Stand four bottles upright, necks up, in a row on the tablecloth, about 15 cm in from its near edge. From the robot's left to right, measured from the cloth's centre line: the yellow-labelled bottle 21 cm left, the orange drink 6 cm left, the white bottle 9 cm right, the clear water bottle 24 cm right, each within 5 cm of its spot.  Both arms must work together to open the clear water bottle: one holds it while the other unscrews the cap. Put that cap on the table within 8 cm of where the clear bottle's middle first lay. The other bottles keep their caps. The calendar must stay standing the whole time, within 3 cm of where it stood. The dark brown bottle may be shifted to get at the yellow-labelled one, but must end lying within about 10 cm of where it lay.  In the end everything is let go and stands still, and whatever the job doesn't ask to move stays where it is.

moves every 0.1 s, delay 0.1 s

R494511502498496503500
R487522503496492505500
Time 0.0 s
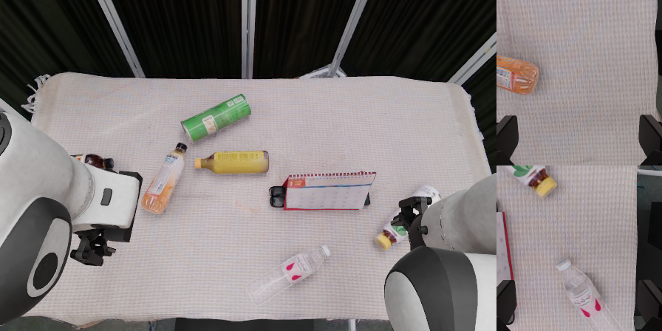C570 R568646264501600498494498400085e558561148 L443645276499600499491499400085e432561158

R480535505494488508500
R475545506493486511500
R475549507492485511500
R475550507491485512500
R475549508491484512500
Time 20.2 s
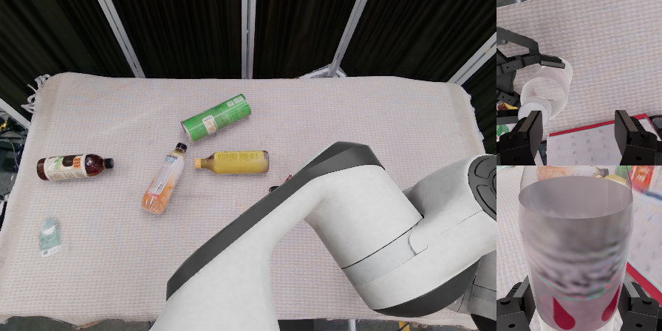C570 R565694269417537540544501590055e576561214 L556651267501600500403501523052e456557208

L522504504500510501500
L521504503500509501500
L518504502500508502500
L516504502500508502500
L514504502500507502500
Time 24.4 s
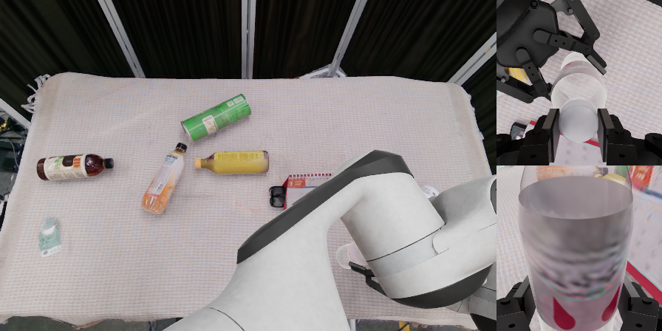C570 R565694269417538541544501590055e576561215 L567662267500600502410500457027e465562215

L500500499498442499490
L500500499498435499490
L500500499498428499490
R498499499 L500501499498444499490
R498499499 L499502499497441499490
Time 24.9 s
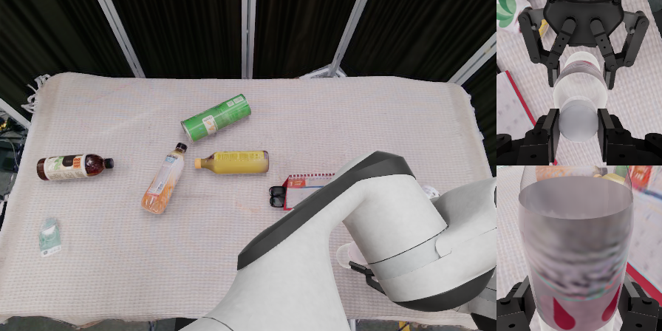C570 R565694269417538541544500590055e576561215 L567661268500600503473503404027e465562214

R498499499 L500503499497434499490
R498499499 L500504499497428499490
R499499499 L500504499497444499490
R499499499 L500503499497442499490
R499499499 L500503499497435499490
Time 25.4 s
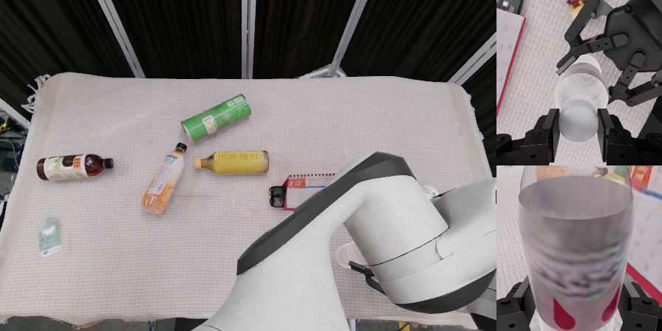C570 R565694269417538541544500590055e576561215 L567661267500600503541503409027e465561213

R499499499 L500503499497428499490
R499499499 L500503499497444499490
R499499499 L500502499497442499490
L500502500497435499490
L500502500497428499490
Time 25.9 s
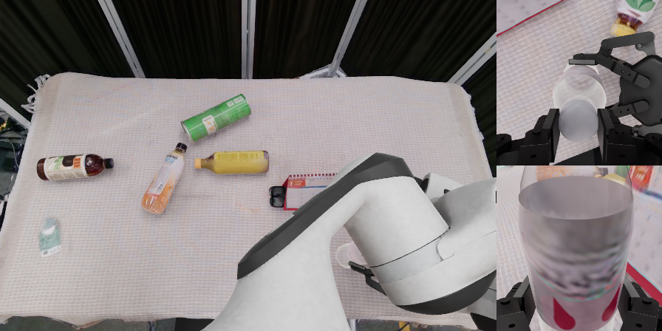C570 R565694269417537540544501590055e576561215 L567661267500600503593501463027e466561212

L500502499497444499490
R503503499 L501500500497442499490
R503502499 L501500500497435499490
R503502499 L501500500497449499490
R502501500 L501500500497468499490
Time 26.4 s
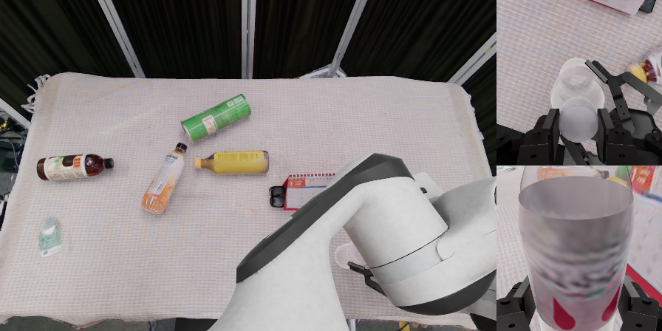C570 R564694269416537541544501590055e576561215 L567660267500600502592499539027e466561212

R502501500 L501495500497484500490
R502501500 L501490500497492500490
R502501500 L501490500497495500490
R502501500 L501490500497496500490
R502502499 L501491500497497500490
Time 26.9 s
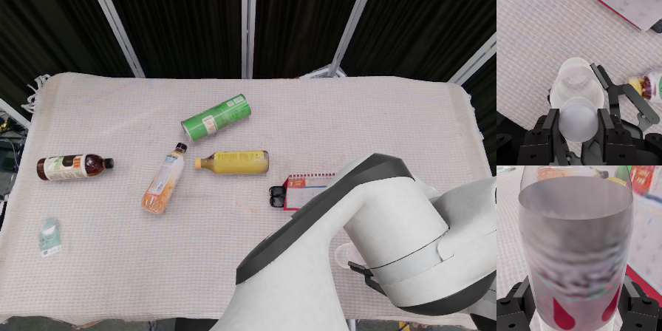C570 R564693269416537541544501590055e576561214 L567660267500600503584499555027e466561211

R502503499 L501492500497497500490
R501503499 L501492499497498500490
R501503499 L501492499497498500490
R501503499 L501492499497498500490
R501503499 L500493500
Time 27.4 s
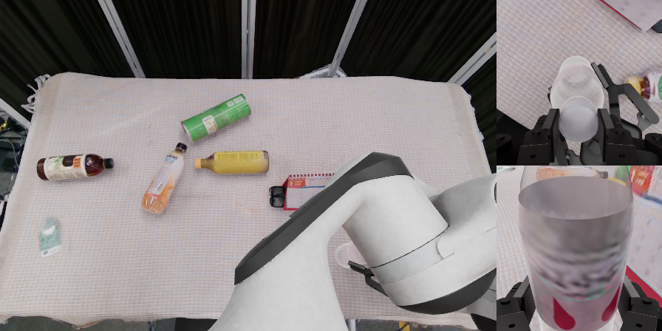C570 R565693269416537541544500590055e576561214 L567659267500600501583499556027e466561211

R501502499 L500496500
L500499498
L501501496
L501502496
L501502497
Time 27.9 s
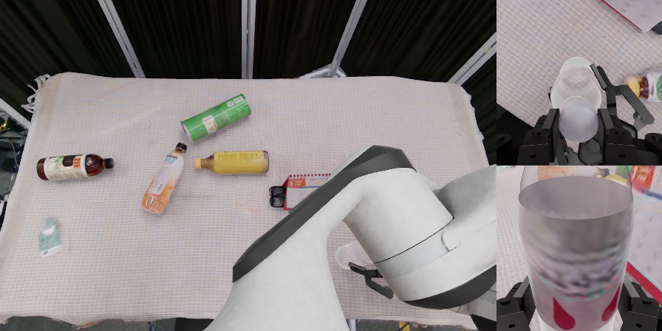C570 R565694268417538540544501590055e576561214 L567657268500600500582500558027e466561211

L500502499
hold
L500502500
L500502500
hold
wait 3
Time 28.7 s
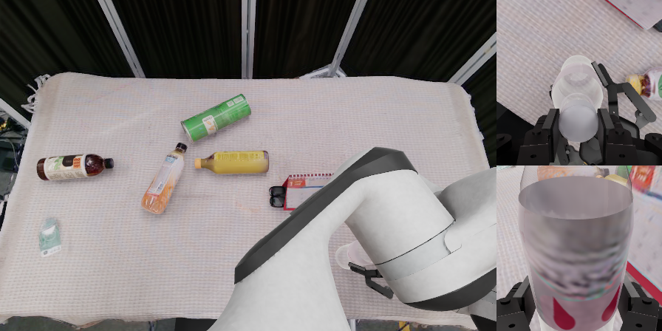C570 R565694268417538540544501590055e576561214 L567658267500600500582500557027e466561211

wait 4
L496488499500501500490
L492475497500502500490
L479476491500507500490
L466479484500510500490
L455486479500512500490
L458493480500510500490
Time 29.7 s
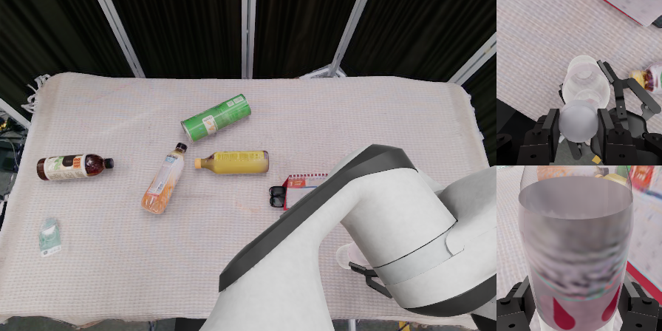C570 R565694269417538540544501590055e576561214 L563653266500600500586500551027e462559209

L457505479500511500490
L458515479500513499490
L458523479501515499490
L467519484501512498490
L472524486502511498490
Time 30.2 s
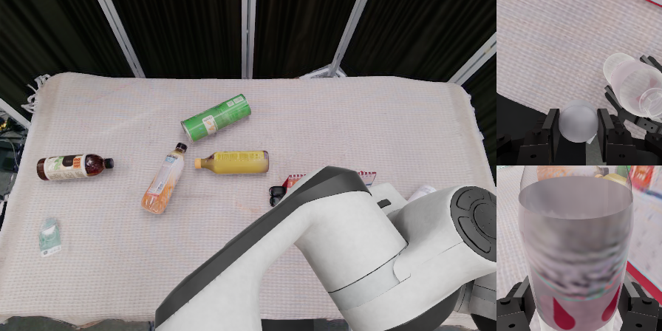C570 R565694269417538540544501590055e576561214 L550657260498600498593503536027e453556204

L477529489502512498490
L478537489502513498490
L482531492501511498490
L482533493501511498490
L483534493501512498490
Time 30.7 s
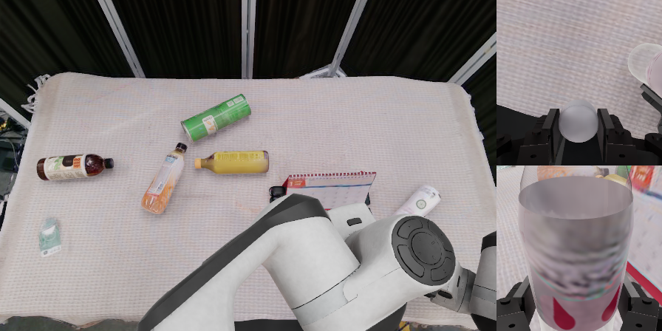C570 R565694269417538540544501590055e576561214 L542669256498600499598502522027e450555202

L483539493501513498490
L487532494501510498490
L487535494501510498490
L487538494501512498490
L486543493501513499490
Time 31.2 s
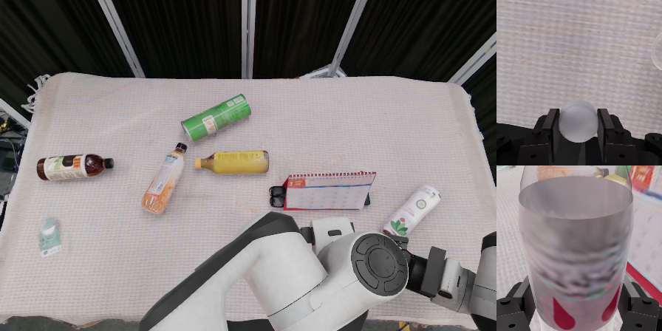C570 R565694269417537540544501590055e576561214 L536682254499600499600501507027e452555203

L488535494501510499490
L488537494501511499490
L488538495501512499490
L487542494501513499490
L489534496501511499490
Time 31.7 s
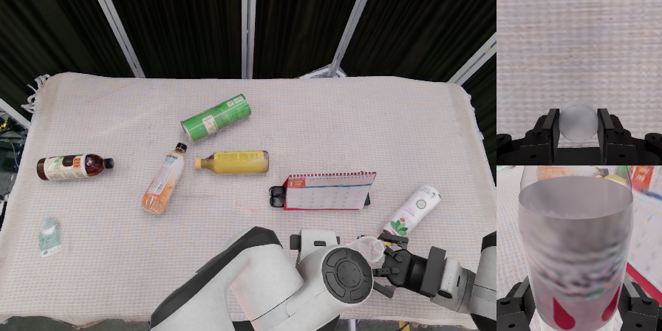C570 R565694269417537540544501590055e576561214 L531696251499600499600501493027e456557206

L492533497501508499490
L496530499502506499490
L498528500502505499490
L498525500502505499490
L499522501502504499490
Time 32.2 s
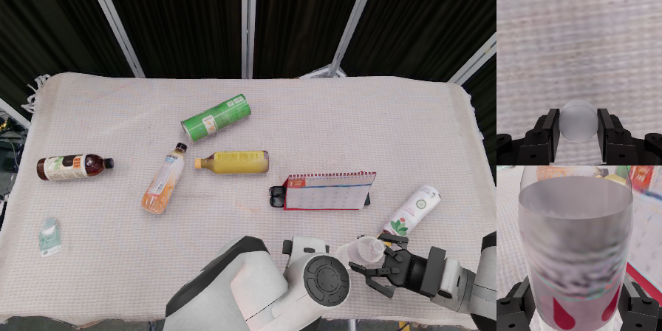C570 R565694269417537540544501590055e576561214 L528708249499600498599501485027e462560211

L500518502502503499490
L500515502502503500490
L500513502502502500490
L501512503502502500490
L502512504
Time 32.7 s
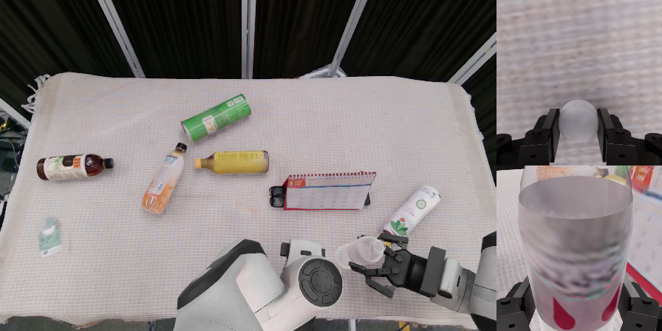C570 R565694269417537540544501590055e576561214 L527714249499600498599501484027e466562214

L502512504
L503509504
L503506505
L503504505
L504502505
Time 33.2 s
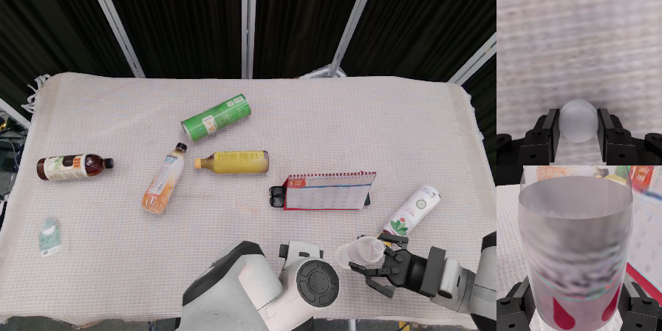C570 R565694269417537540544501590055e576561214 L527716248499600498599501483027e468563215

L504502506
L504502505
L503502505
L502502503
L501501502
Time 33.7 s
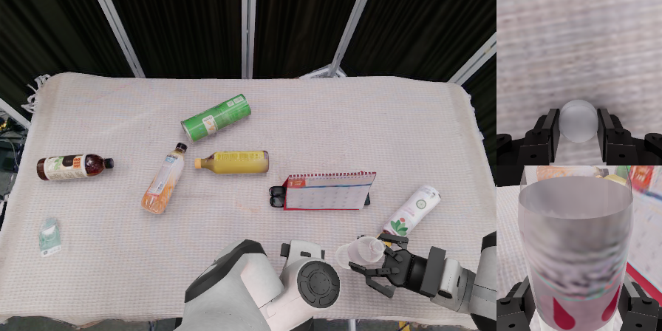C570 R565694269417537540544501590055e576561214 L528716249499600499598501481027e469563215

L501501502
L501501502
hold
hold
hold
R500500500500500500530 L500501500500500500521
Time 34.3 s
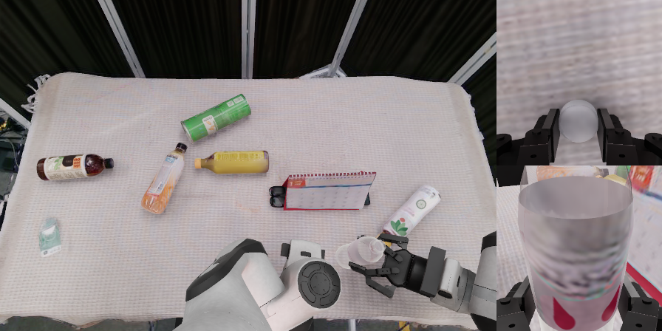C570 R565694269417537540544501590055e576561214 L528717250499600500598501482027e469564215

R500500500500500500530 L500501500500500500521
R500500500500500500530 L500501500500500500521
R500500500500500500522 L500500499500501500514
R500500500500500500514 L500498497500501500506
R500500500500500500505 L500497496
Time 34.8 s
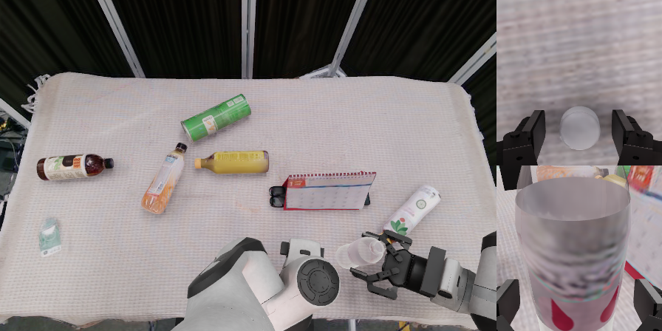C570 R565694269417537540544501590085e576561214 L528718251499600500598501483048e469564216

R510491496 L500486497
R519482491 L500476497
R535466483 L499459498
R546451477 L497446497
R537456482 L495453496
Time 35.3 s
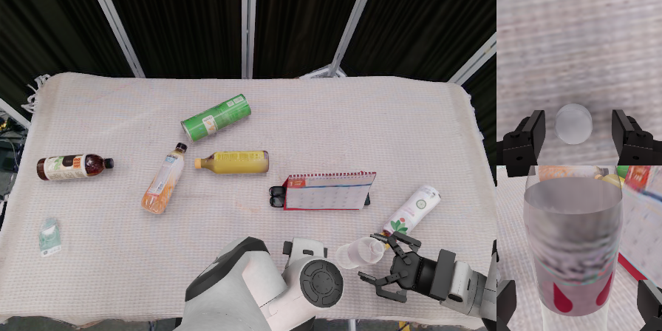C570 R570691266417538540543500590085e577561212 L529713251500600501598500482048e467563214

R522466489 L494466494
R505479494 L492481492
R495489495497498501500 L491493490
R492494494497498501500 L490497489497500501500
R493495495497499501500 L492497491
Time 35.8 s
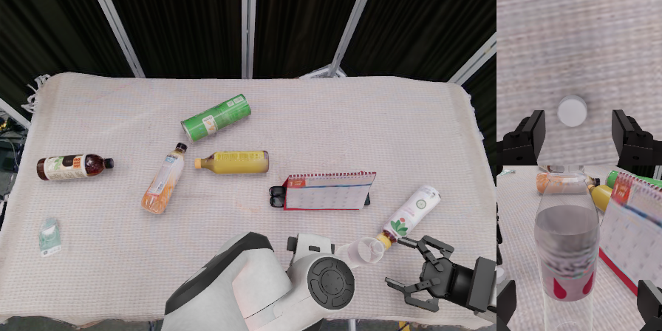C570 R579683263417537541544499590085e578557201 L529704251500600501598501482048e460559209

R496496497 L495496495
R499497498 L497495499
R501498499 L499496502
R502500500 L500498502
R502501500
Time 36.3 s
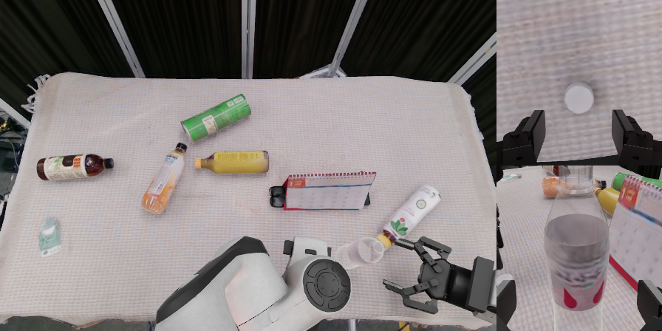C570 R577681262416537540544501590085e577557200 L528703250500600500598500482048e459558208

R501502500
R501503500 L501502500
R500502500 L501502500
L501502501
L501502501
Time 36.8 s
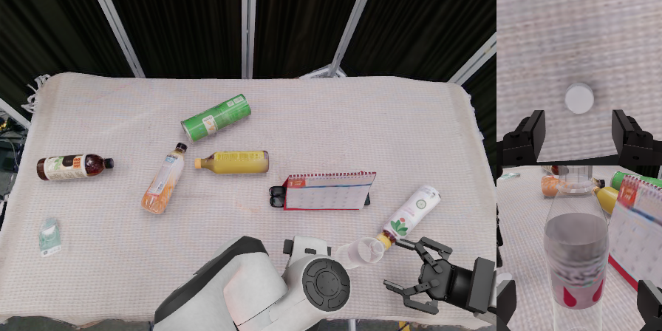C570 R578681262417537541544501590085e577557199 L528703250500600500598500482048e458558208

L501502501
L501502501
L501502501
L501502501
L492500510499501501537
L483497520498501501537
L475495531496502501534
L470492537496502501525
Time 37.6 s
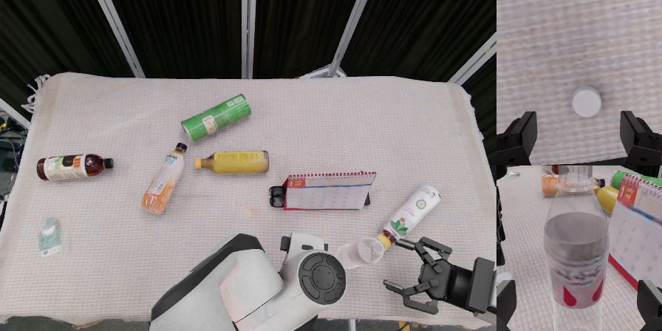C570 R578681262417538541544501590085e577557199 L525703252499600498598500481063e458558209

L469489539496502501517
L470487539496502501509
L471486537496502501500
L471486536496503501500
L471486536496503501500
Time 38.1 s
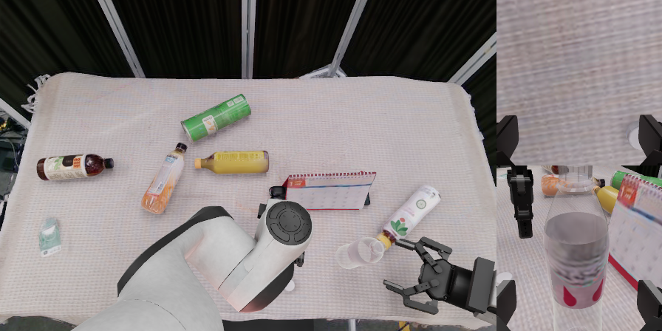C570 R578681262417538541544501590085e577557199 L513701266497600493598501479085e455558212

L471486536496503501500
L471487536496503501500
L471488537495502501500
L471489538495502501500
L471491539495502501500
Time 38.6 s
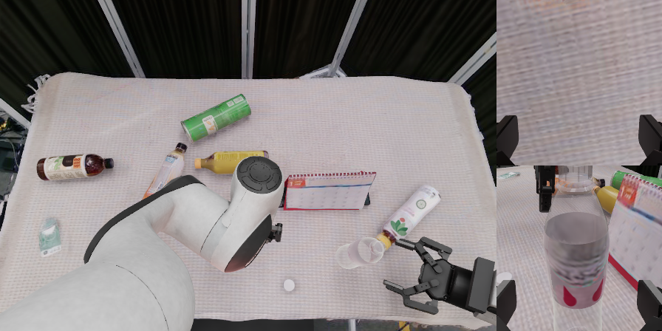C570 R578681262417538541544501590085e577557199 L500697281496599487597501476085e452558216

L471492540495503501500
L471494540495503501500
L472494540495503502500
L472494541495502502500
L471494542495502502500
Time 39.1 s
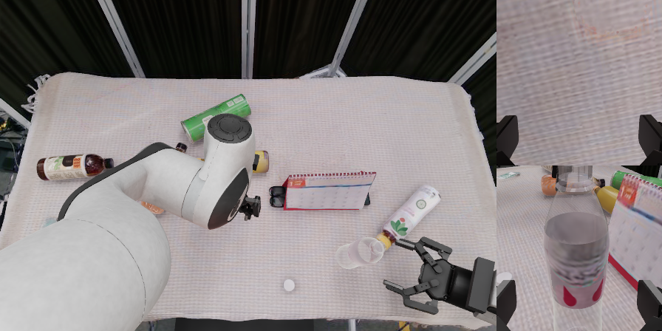C570 R578681262417538541544501590085e577557199 L489694293495598482596500473085e451559220

L471494542495502502500
L469494543495503503500
L469494543495503503500
L469494544495503503500
L468494544496503503500
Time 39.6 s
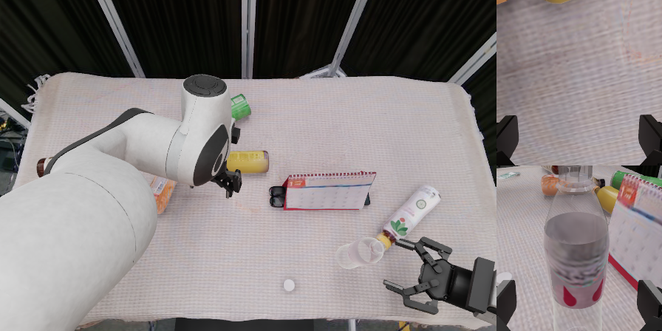C570 R578681262417538541544501590085e577557199 L478691306494597476596499471085e451562228

L467495545496503503500
L466494544496503504500
L465494544495503504500
L465494545495503504500
L467494544495503505500
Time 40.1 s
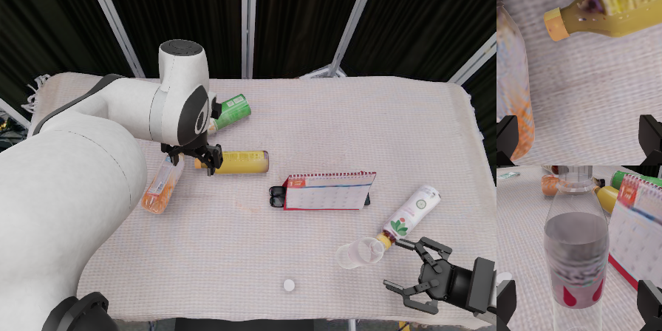C570 R578681262417538541544501590085e577557199 L467689319493595471595498468085e451567236

L474496535497502505500
L477497531497502505500
L480497527498502505500
L480496525498502505500
L480495523498502505500
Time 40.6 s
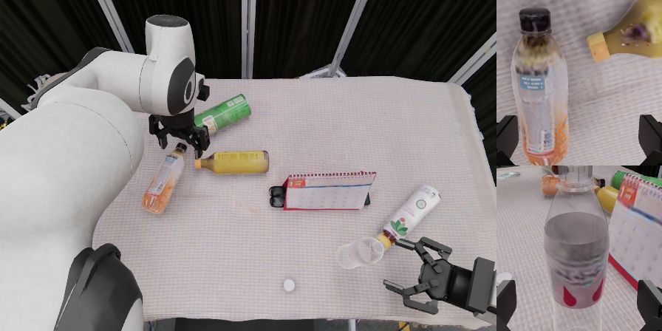C570 R578681262417538541544501590085e577557199 L460688329491594467594497467085e451573244

L481495521498502505500
L483496519499502505500
L484496517499502505500
L485496515499502505500
L484496515499502505500
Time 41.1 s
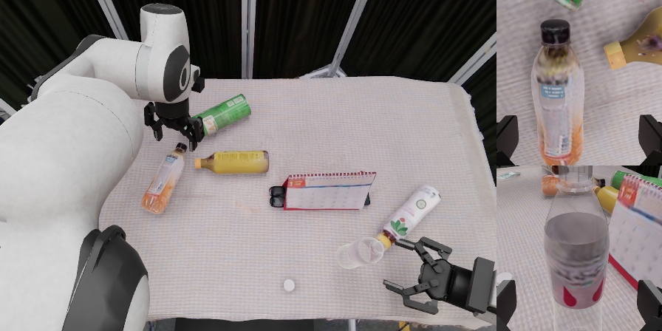C570 R578681262417538541544501590085e577557199 L457687334491593465594496465085e451576248

L484496515499501505500
L485496513500501505500
L487497510500501505500
L489497508500501505500
L490497507500501505500
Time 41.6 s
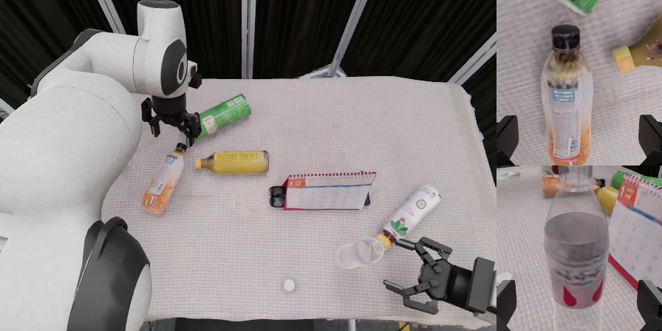C570 R578681262417538541544501590085e577557199 L455687336491593465594496465085e451578250

L491496507500501505500
L491496506500501505500
L492497506500501504500
L494498504500500503500
L497500502
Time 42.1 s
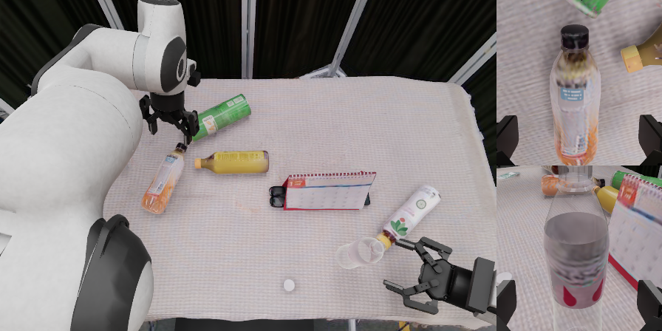C570 R578681262417538541544501590085e577557199 L453686338488593465593498464085e451579251

hold
hold
hold
hold
hold
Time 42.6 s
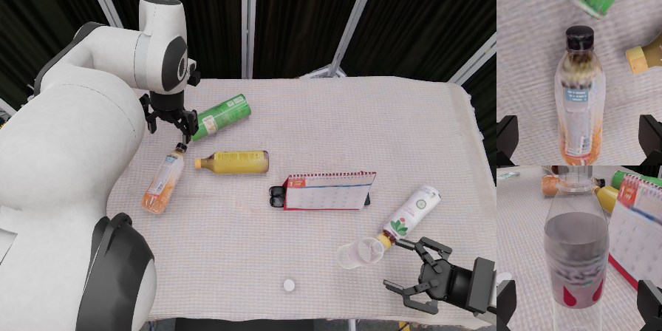C570 R578681262417538541544501590085e577557199 L453686338487593464593500464085e452579251

hold
hold
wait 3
L499508493
L497517487
L494529479
